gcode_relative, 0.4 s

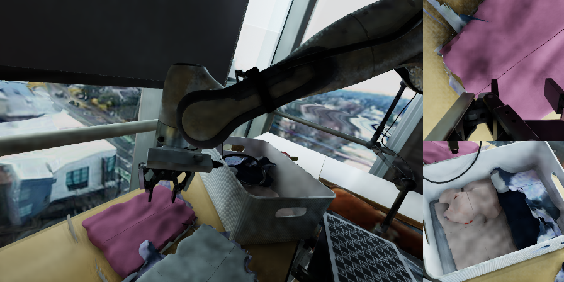R 702 238 46, 0 0 -100, 57 82 0, 57. Camera 376 561 408, 53 -77 -35, -74 -62 25

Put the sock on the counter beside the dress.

G91 G1 X-1.5 Y-3.7 Z17.8 A0.1 B0.4 C-0.5 S55.7
